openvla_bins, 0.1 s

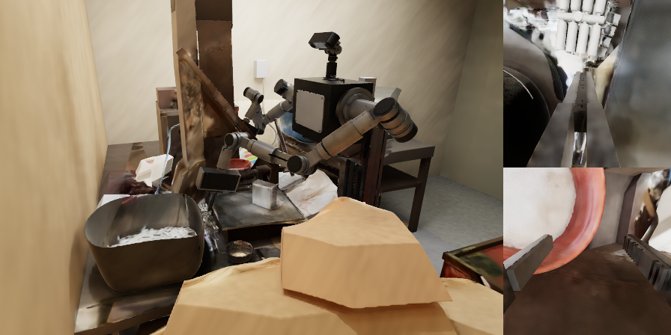R -118 -87 1688, -51 85 13, -80 -41 -44, 63. L -172 166 1333, -30 87 38, 87 10 48, 0. Camera 617, 0 -94 -34

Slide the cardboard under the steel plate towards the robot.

128 128 128 128 128 128 174 131 128 129 128 128 128 0
